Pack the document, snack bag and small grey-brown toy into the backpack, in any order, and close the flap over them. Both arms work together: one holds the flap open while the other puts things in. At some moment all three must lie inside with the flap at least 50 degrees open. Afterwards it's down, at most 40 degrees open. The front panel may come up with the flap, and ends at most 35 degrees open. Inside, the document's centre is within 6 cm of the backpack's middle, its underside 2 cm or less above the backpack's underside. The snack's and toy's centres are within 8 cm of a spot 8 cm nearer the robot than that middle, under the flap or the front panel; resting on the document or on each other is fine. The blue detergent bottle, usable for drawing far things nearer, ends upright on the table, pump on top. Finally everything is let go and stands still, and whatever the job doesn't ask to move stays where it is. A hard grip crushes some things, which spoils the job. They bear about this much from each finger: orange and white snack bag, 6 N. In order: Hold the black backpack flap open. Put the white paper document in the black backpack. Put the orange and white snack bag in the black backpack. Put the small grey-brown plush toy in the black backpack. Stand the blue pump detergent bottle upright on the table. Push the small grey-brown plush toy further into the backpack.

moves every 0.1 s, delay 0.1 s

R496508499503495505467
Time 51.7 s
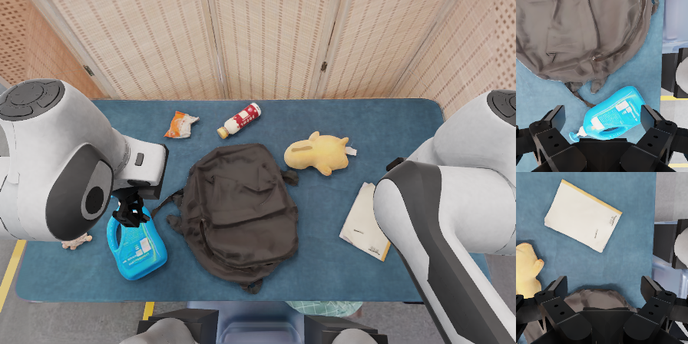C566 R567645291499600497494497400085e560559175 L440644297501600499495499400085e434560179

R492515499506490511467
R490520498508489514470
R491519498508489513480
R489517499508488512490
R490518498507489513500
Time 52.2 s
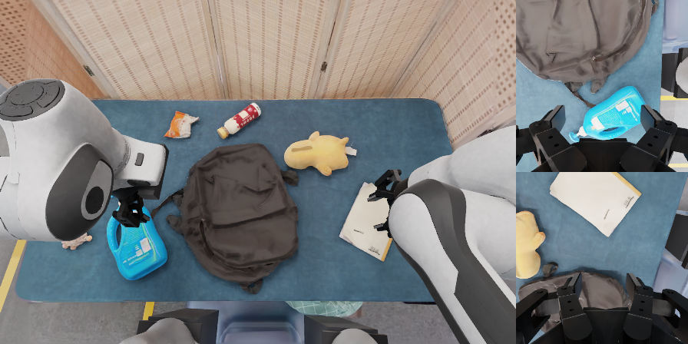C566 R562654291477597506514510402052e566561171 L440644297501600499495499400085e434560179

R490518498507489513500
R491518499508488513500
R490518499508489513500
R490518499507489513500
R490518500507489512500
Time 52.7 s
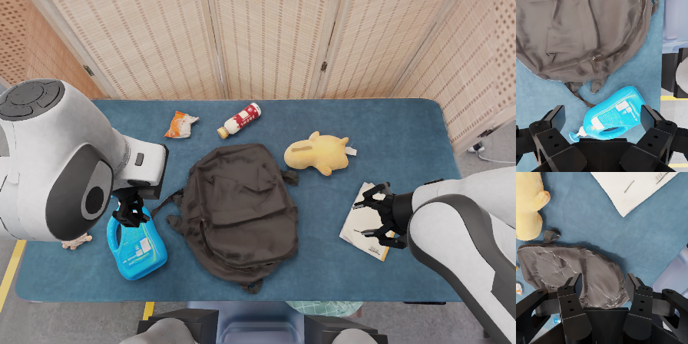C566 R557663289453588511530528409052e576562173 L440644297501600499495499400085e434560179

R490517501507489512500
R490518500507488513500
R491518499507488513500
R492518500507489513500
R492517500508489513500
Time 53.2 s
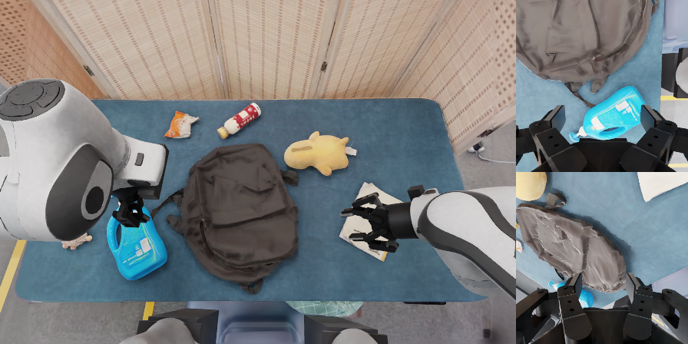C566 R552672288432573509540547422052e587560184 L440644297501600499495499400085e434560179

R492517500507489513500
R492518500507489512500e508491548
R491518501507488512500e500490557
R491520500507489513500
R489523501507489512500
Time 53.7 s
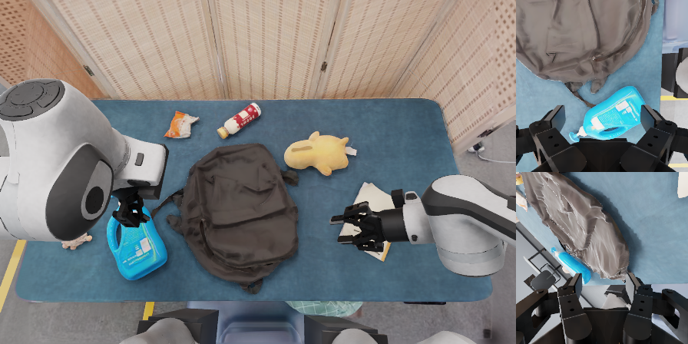C566 R546681286416554501542567438052e594558206 L440644297501600499495499400085e434560179

R488527500507490511500
R484530500505491509500e545526539
R483534499504493509500e566539528
R484537497502496506500e562540523
R488530498
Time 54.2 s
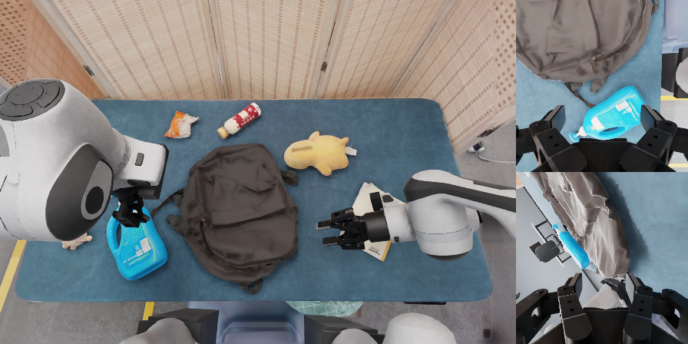C566 R538695285409541494538577448052e604565225 L440644297501600499495499400085e434560179

R494515502
R497507501
R495509501
R497509501
R496509501
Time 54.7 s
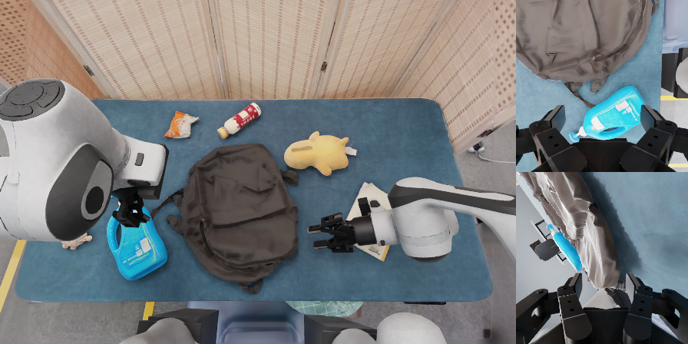C566 R535701286409542494539577449052e613573231 L440644297501600499495499400085e434560179

R496508500
R497507501
R497507500
R497507501
R498506501
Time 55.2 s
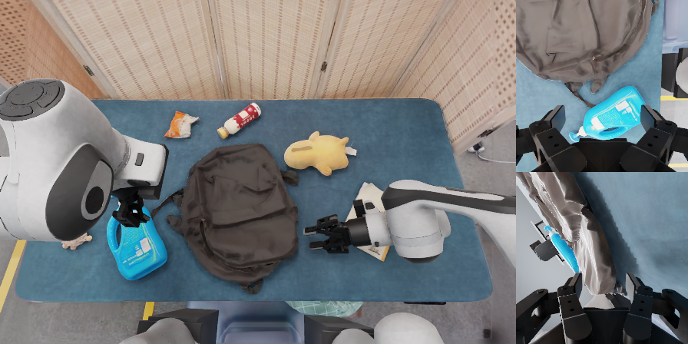C566 R533704285409542494539576449052e616576233 L440644297501600499495499400085e434560179

R499504501
hold
hold
hold
R488507500
R475513499
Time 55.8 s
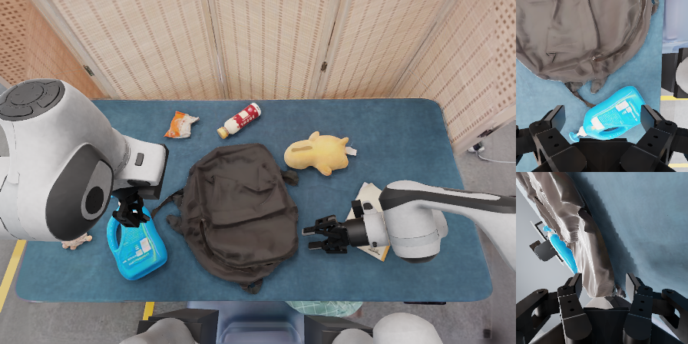C566 R532705286409542494539577449052e617578236 L440644297501600499495499400085e434560179

R467510498499500499500
R470503499497501499500
R486492504490501499500
R495488506483501499500
R501486508481501500500
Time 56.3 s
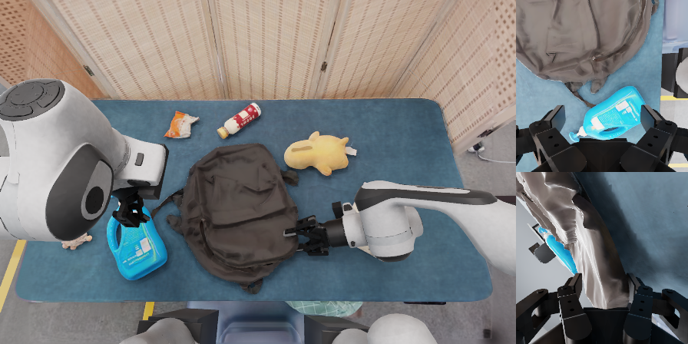C566 R520706286410542489539568438052e617582243 L440644297501600499495499400085e434560179

R499487508481501501500
R494489509483505504500e502505505
R492490511485508506500e510511502
R491491511487510506500
R493492509489508504500
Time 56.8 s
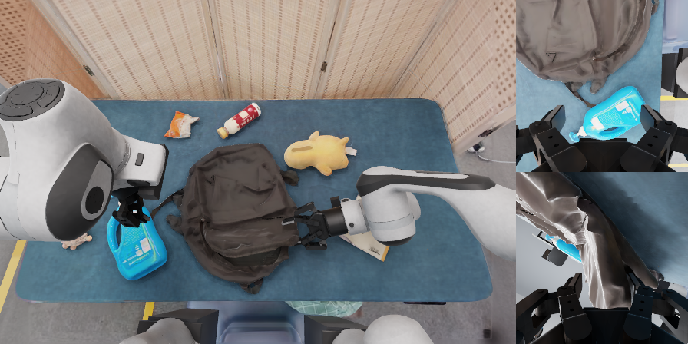C566 R517700290406531487527547416052e614581245 L440644297501600499495499400085e434560179

R494493508491506502500
R496496506495503501500
R497498505496503501500
R496497506494505502500
R495497506494506502500
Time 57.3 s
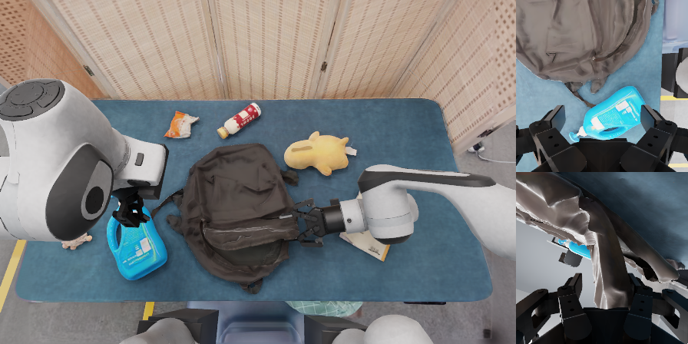C566 R515698293404527492518537409052e615583246 L440644297501600499495499400085e434560179

R496497506494505501500
R496497506494504501500
R497497504497502501500e504503499
R498499502
hold
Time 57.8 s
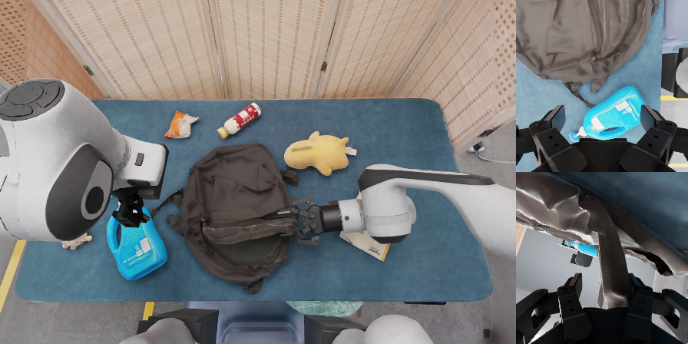C566 R513697295403525495513530406052e616584246 L440644297501600499495499400085e434560179

hold
hold
hold
R500499500500500499460 L500500500500500500460
R500500500500500499460 L500500500500500500460
R500500500500500500460 L500500500500500500460
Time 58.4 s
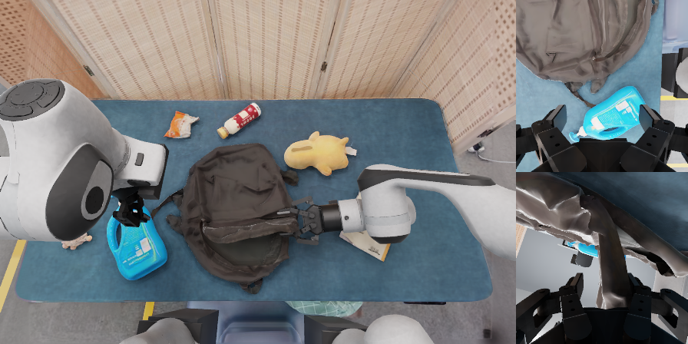C566 R513697295403526495513530406039e617584246 L440644297501600499495499400073e434560179

R501500500500500500461 L500500500500500500469
R500500500500500500471 L500500500500500500479
R500500500500500500481 L500500500500500500488
R500500500500500500489
R500500500500500500490
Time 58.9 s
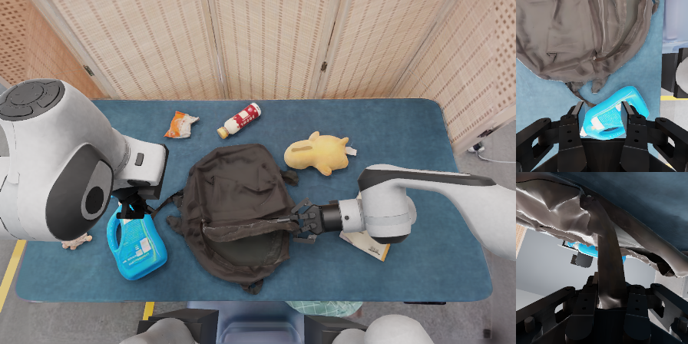C566 R514697296403526495513530406010e615583246 L440644297501600499495499400042e434560179

R500500500500500500490
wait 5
R499489504493500500490 L513504496501506501500
R498478509486501499490 L526507493501512502500
R498471514483500498490 L534509490502514503500
R498473515483500498490 L531508491502514503500
R499478516484501499490 L529508492502514502500
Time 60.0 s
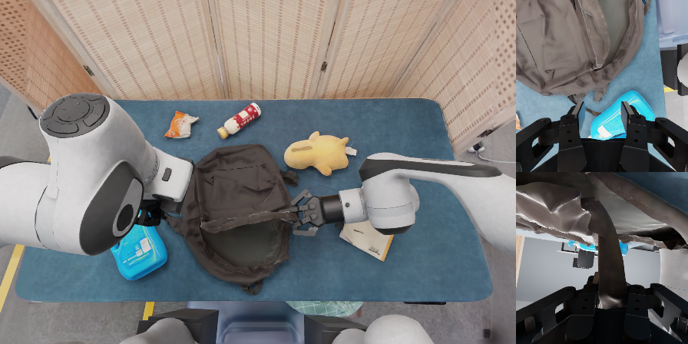C566 R513687300404526490513507401010e609576245 L452647293497600501475500403042e432561177

R499479516484501499490e492493499 L531509491502514502500
R499478518483501499490 L531509491502513502500
R499478519483500499490 L530508491502513503500
R499480520484500499490 L530508491501514503500
R499482520484500499490 L531508492501514502500
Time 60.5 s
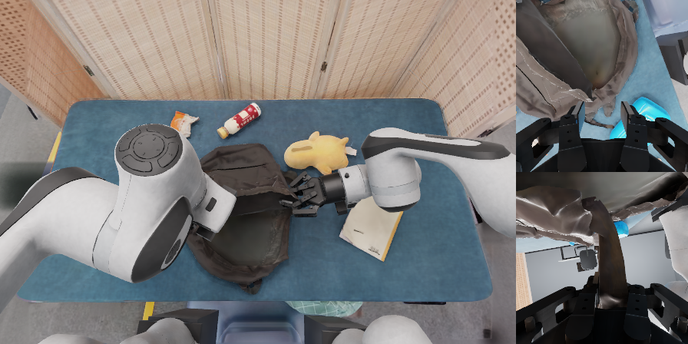C566 R512676309404524483511476404010e604572246 L468651289493600505450501413042e428561178

R500483521483501499490 L532510493501514502500
R500484522483501499490 L531510493502513502500
R499486522483500499490 L531512494502512502500
R499487523483500499490 L530513496502512502500
R500494514491500499490e507510508 L529516498502512502500
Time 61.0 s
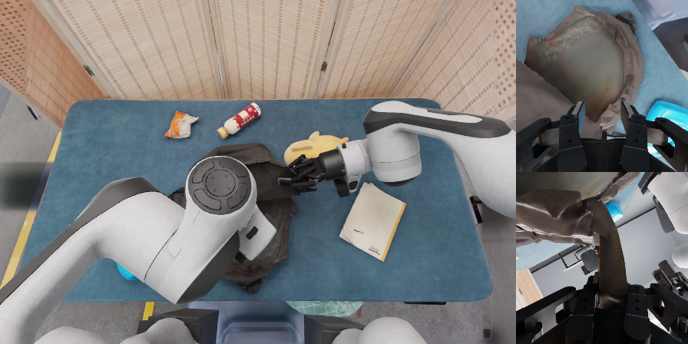C566 R510667320404519478509447416010e601573250 L484657285491599510430501428042e428558183

R501499505e507506501 L529517500503511502500
R502502499 L528517502503509502500
L528518503503508502500
L528519503503509502500
L528519502504509502500
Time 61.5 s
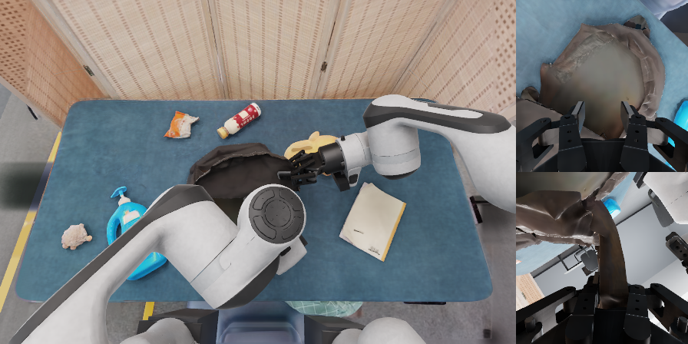C566 R511667321405519477509446417010e602575251 L499666286490598517418501443042e435554194

L528519502504508502500
L528518503503508502500
L528519505503509502500
L527519505503509502500
L528519503504508502500
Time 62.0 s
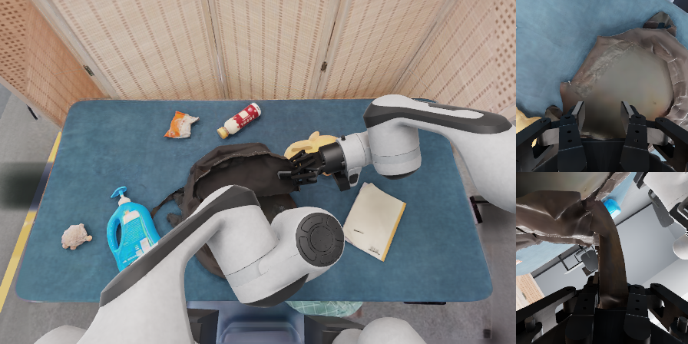C566 R511667321405520477509445417010e603575251 L513676286490596525409501458042e444552207

L528519503504508502500
L529518504503508501500
L528518503502507501500
L529516503502506501500
L531515502503505501500
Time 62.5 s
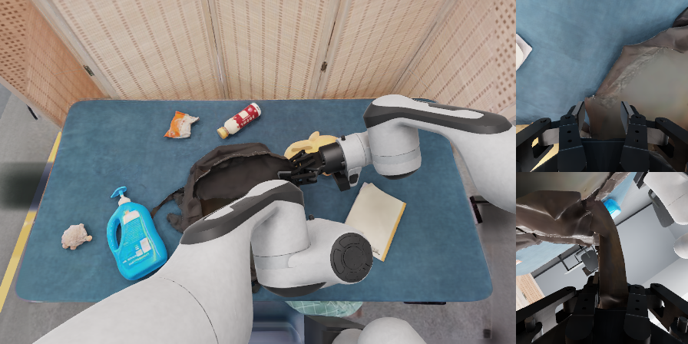C566 R511667321405520477508445417010e603575251 L528685287492595531404501472042e453553225

L532513501502503501500
L532512501
L533510500500501501500
L533509499
L533509499
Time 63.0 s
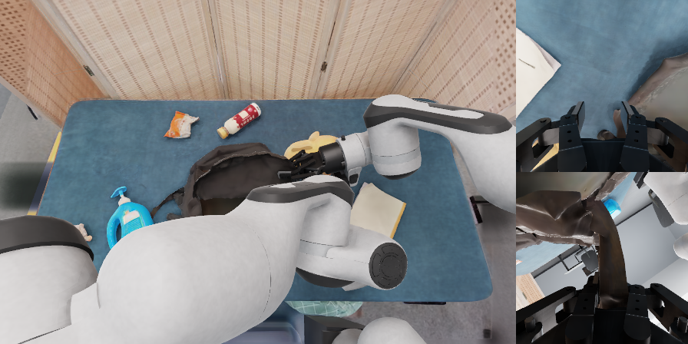C566 R511667321405520477508445417010e603575251 L544692287492594532403500475042e461559241

L532509500
L530508500
L525507500
L520505500
L511503501
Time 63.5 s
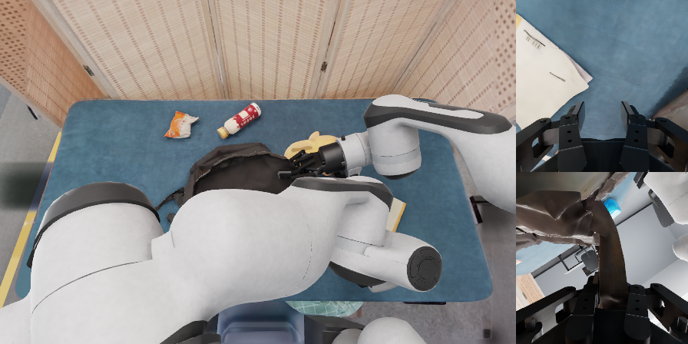C566 R511667321405520477508445417010e603575251 L558695286491594532403500475042e469566250

L509503501
L509503501
L511503500
L510503500
L508503500
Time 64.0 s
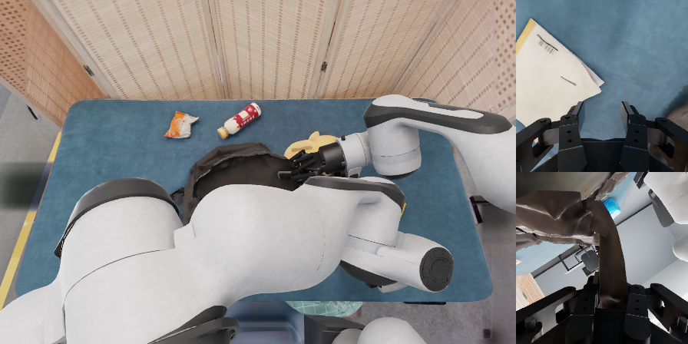C566 R511667321405520477508445417010e603575251 L562696286491594532403500475042e472569252

L507503500
L507503500
L507502501
L505501501
L502501501
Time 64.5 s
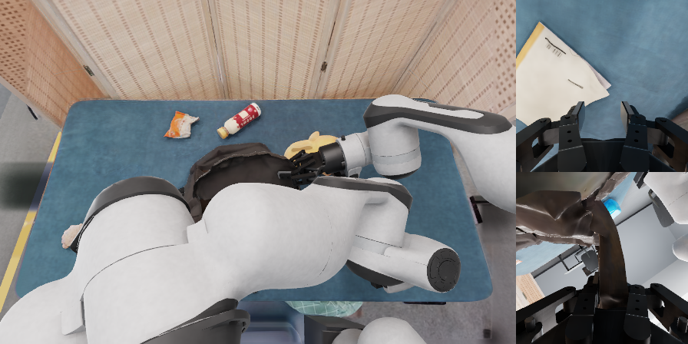C566 R511667321405520477508445417010e603575251 L565697286491594532403500475042e475571254

hold
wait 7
L499511503
L499523507
L499529508
L500523508
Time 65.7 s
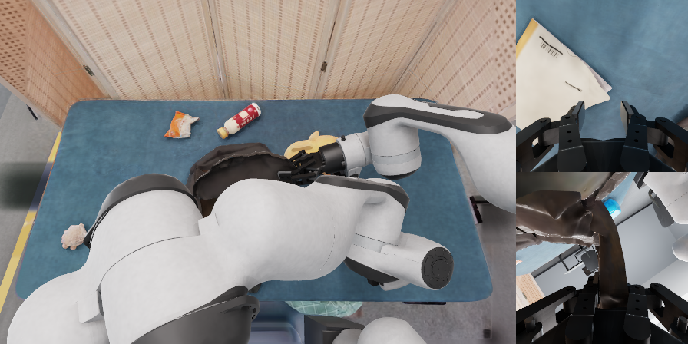C566 R511667321405520477508446417010e603575251 L565706288491594532403499475042e477573256

L501513506
L501506502
L500507501
L500508503
L500508504
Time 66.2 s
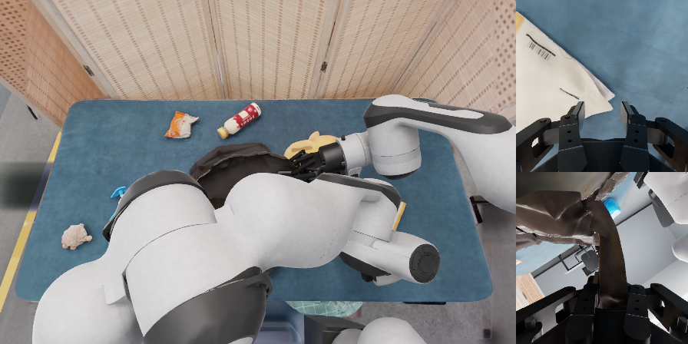C566 R511667321405520477508446417010e603575251 L564711290491594533403499475042e479577259

L501508503
L500506502
L500506501
L500507502
L501504502
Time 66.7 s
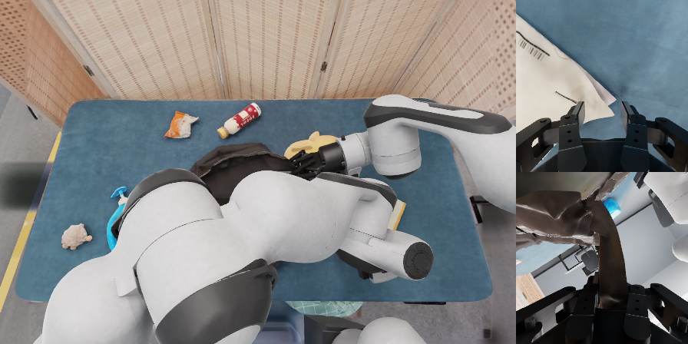C566 R511667321405520477508446417010e603575251 L564715291491594533403499475042e480579260

hold
hold
hold
hold
hold
L499500499501500500460
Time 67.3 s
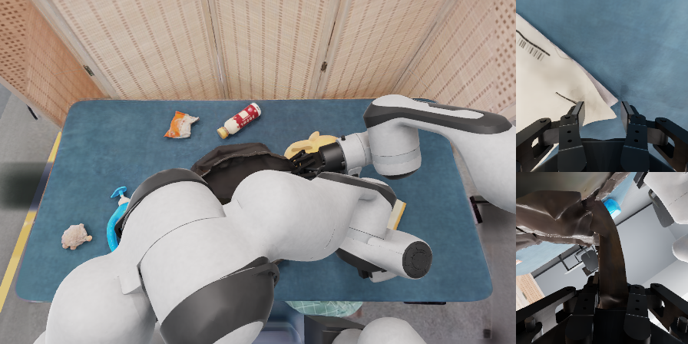C566 R511667321405520477508446417010e603575251 L565715292491594533403500475042e481580261

L499500499501499500460
L500500500500499500461
L500500501500500500470
L500500501500500500480
L500501499500500500489
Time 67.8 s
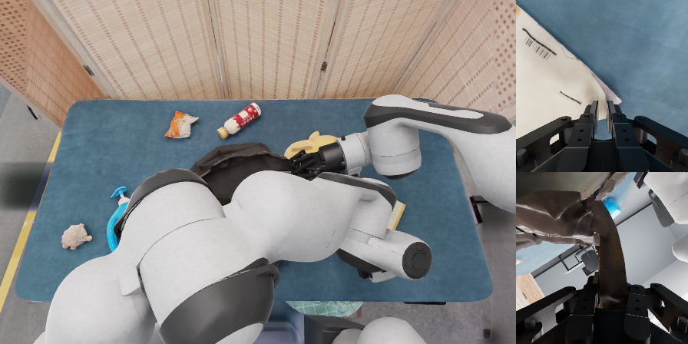C566 R511667321405520478508446417010e603575251 L565714292491594534403500475006e481580261

L499504498499500500494
L498505498499500500495
L498505498499500500495
L498505498499500500495
L498505498
L498505498
L498505498
L498505498
L486500503499503500495
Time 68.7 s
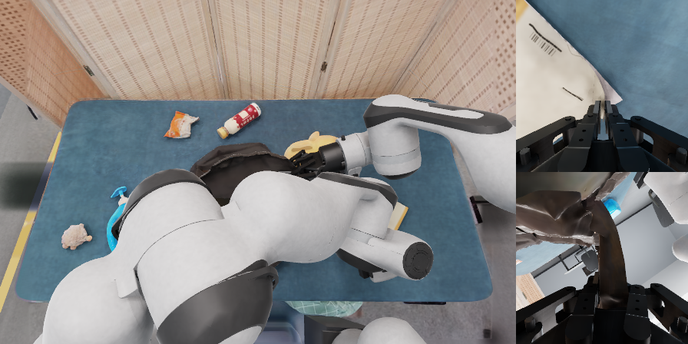C566 R511667321405520478508445417010e603575251 L565714292492594534403501475005e479578260

L473494508498507500495
L474494507498505500495
L477492507498505500496
L479489506499507500496
L482491504499504500496
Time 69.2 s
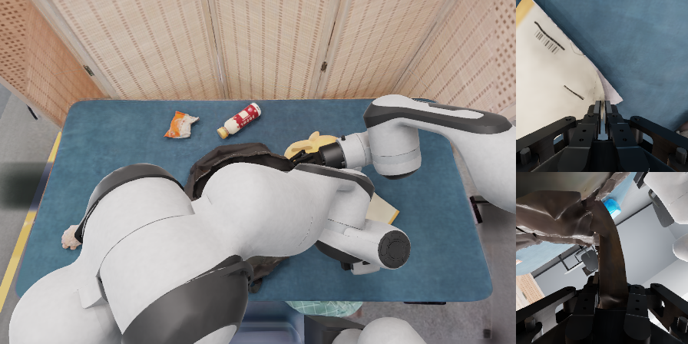C566 R511667321405520478508445417010e603575251 L554710296495595532401500486005e472573259

L477490508499505500496
L478491507498507500496
L481492504498504500496
L478490507498505500496
L478489507499508500496
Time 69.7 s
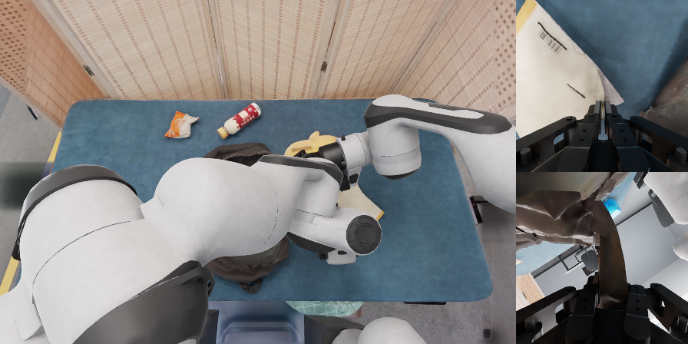C566 R511667321405520478508445417010e603575251 L542705301499595530400499498004e462566255

L481491505499505499496
L477491506498504499496
L478491505497507500496
L481492505499504500497
L477491505499504500497
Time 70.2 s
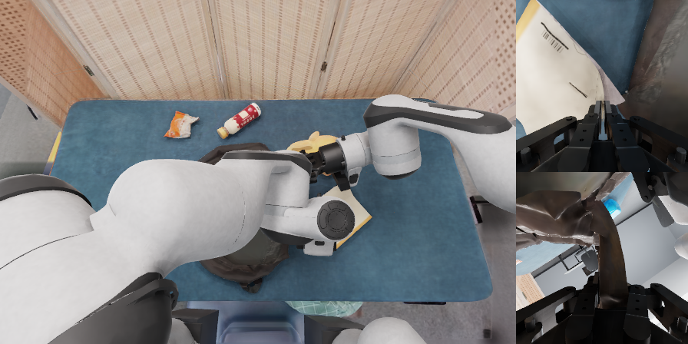C566 R511667321405520478508445417010e603575251 L530700305502596528400501506004e456561251

L477493500497507501497
L466490502496507500497
L462490503496507500497
L467493497495507501497
L469493496495506501497
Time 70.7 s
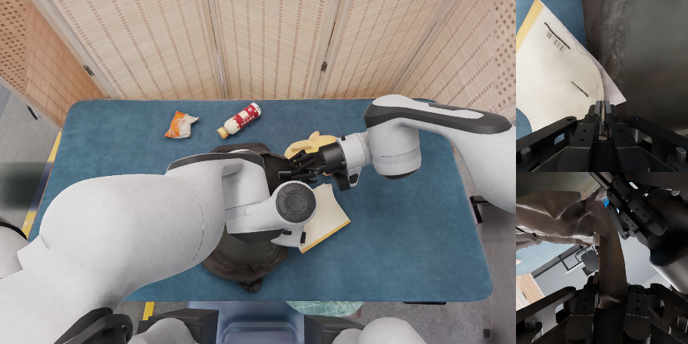C566 R511667321405520478508445417010e603575251 L515696305504598522402500519003e450556241

L468494498496504500497
L466496497497503500497
L467499496497502501497
L468500496
L468503496498500500497
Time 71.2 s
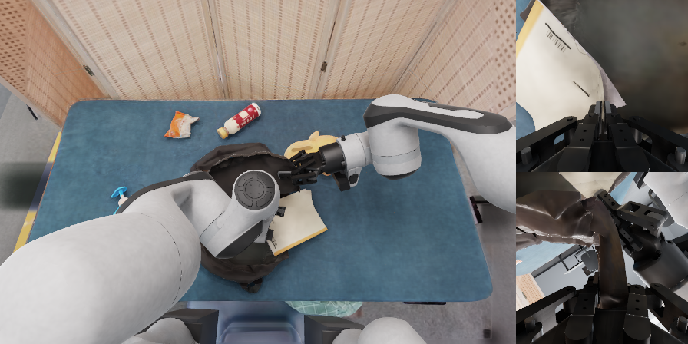C566 R511667321405520478508445417010e603575251 L497694304504599516403500523003e449553230

L467504496498499500497
L467507495498497500497
L468507496498496501497
L469511496497493501497
L469513496497491501497
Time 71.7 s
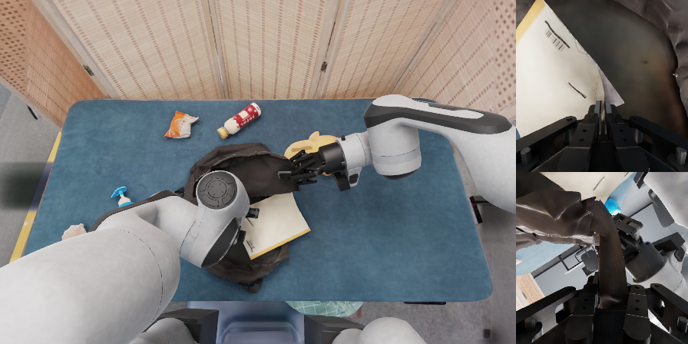C566 R511667321405520478508445417010e603575251 L480698302502599513401500516004e447552227

L470516496497490501497
L472518496498489501497
L485512499499493501496
L488511500499493501496
L488512498499491501496
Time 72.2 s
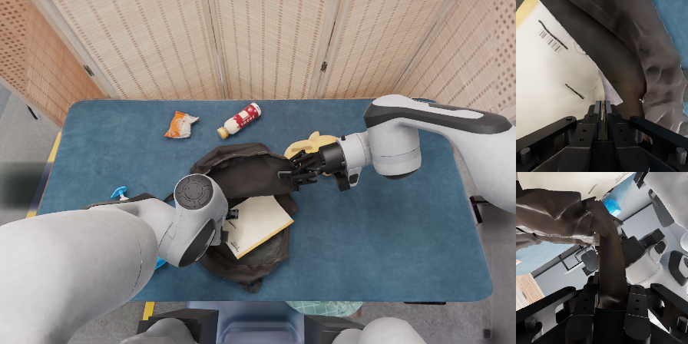C566 R511667321405520477508445417010e603575251 L468704301499599510400499499004e444553233

L484514498499491500496
L491509500499495500496
L494506499499496500496
L495506499499494501496
L492508498499494501496
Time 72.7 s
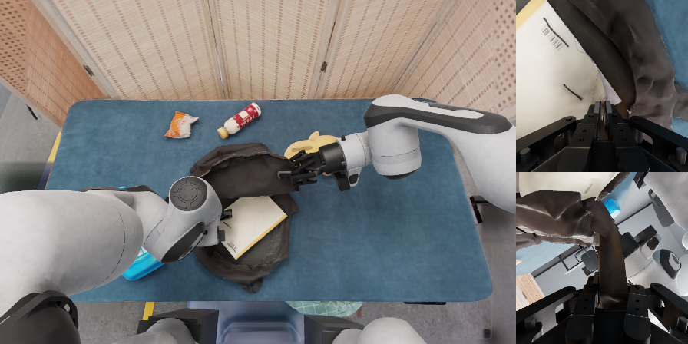C566 R511667321405520477508445417010e603575251 L463709300497600509401498487004e441554239

L493508499499496500496
L495506500499496500496
L495506499499496500496
L495507499499496501496
L495506499500497501496
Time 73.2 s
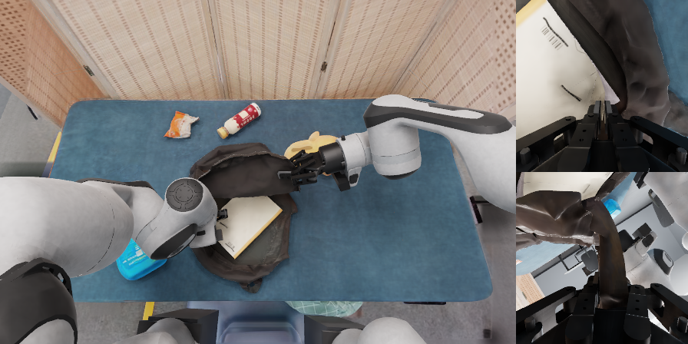C566 R511667321405520477508445417010e603575251 L460712300496600508402498480005e438555242

L496505499
L497504499
L498503499
L498503499
L498503499
L498503499
L498503499
L498503499
L501481493495499500540
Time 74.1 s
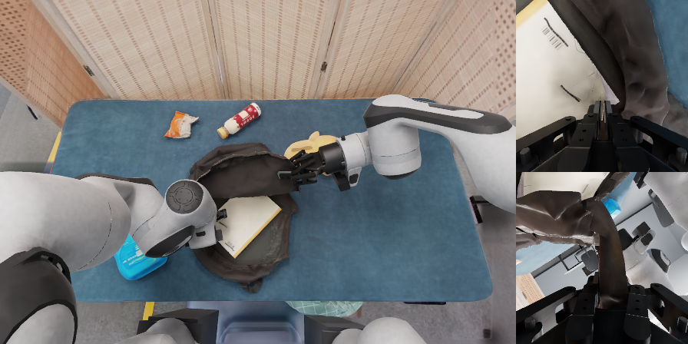C566 R511667321405520477508445417010e603575251 L459712300496600509402498479005e439555241

L504459488491499499540
L490456485490501498540e532485418
L480459481490502496540e523488424
L471470479490502494540e511494443
L466479484492502493540e502497462
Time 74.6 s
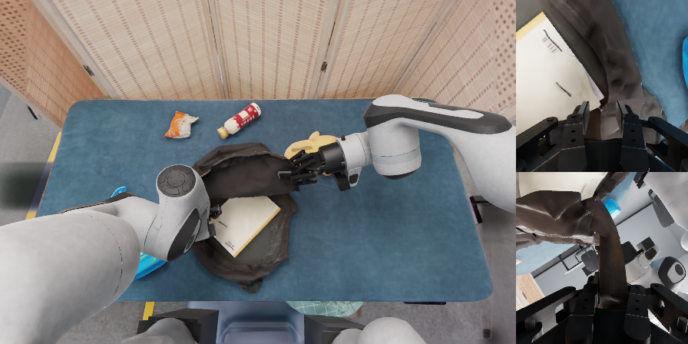C566 R511667321405520477508445417010e603575251 L452700296496600497402495480041e444552226

L466488491495502496540
L470496496495502498536
L469495501495503499527
L467493506496505499518
L472495514498507500509
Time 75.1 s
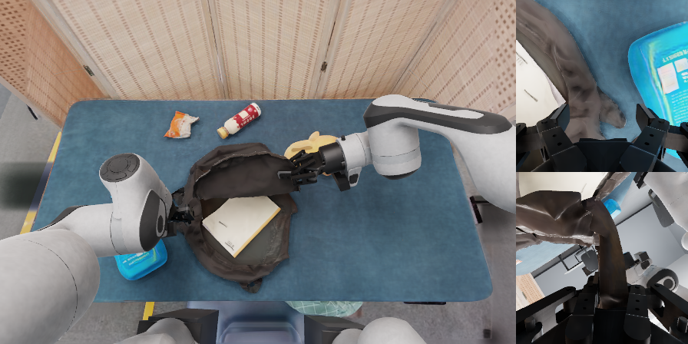C566 R511667321405520477508445417010e603575251 L434695294500599490401498486084e442551219

L477498520499507499500
L484500528500508500500
L487501531501509501500
L493503533502509501500
L494504533503509501500
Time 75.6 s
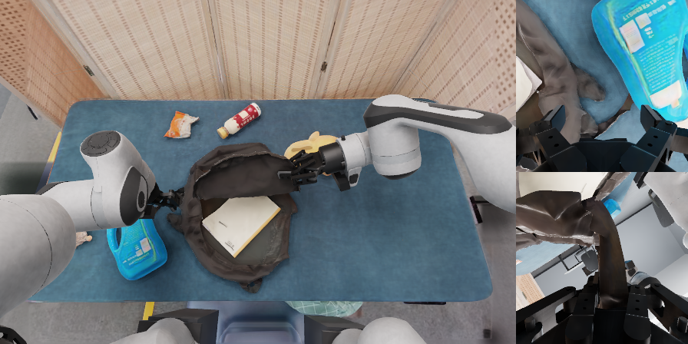C566 R511667321405520477508445417010e603575251 L426695308498600492400498501085e438552229

L494504533503509501500
L494503533502509501500
L495503533502509501500
L495503534502508501500
L496504533502507501500
